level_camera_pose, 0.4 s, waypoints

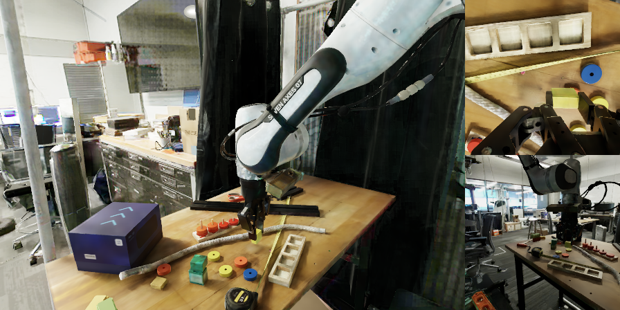R 50 376 602, 3 100 1, -57 2 -82, 31. Camera 471, -1 25 97, 100 5 0
R512594401503600501443502418031

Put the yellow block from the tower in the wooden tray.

R532598406501600500452500412000
